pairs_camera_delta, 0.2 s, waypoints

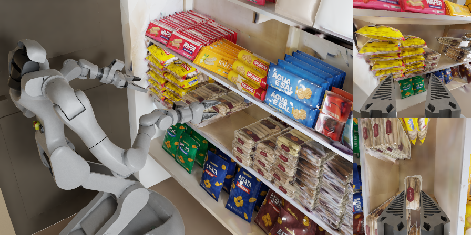R 190 -46 1990, 78 -16 60, 16 -88 -44, 48. L -185 -176 2238, 84 20 50, 33 53 -78, 119. Base. Camera 1308, 0 -83 -56

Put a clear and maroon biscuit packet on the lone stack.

R: position x=-14 y=-15 z=+17 rotation rx=+0.3 ry=-0.5 rz=-0.1 grip=-5 | L: position x=+0 y=+0 z=+0 | base forward=+0 left=+0 turn_left=+0.0
